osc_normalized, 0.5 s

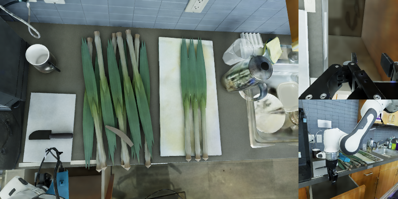R 344 419 131, 0 0 -100, -100 8 0, 44. Camera 489 141 998, 15 -16 -97, -16 -98 14

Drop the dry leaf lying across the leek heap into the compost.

[0.202, -0.370, 0.434, 0.004, 0.001, -0.245, -0.02]
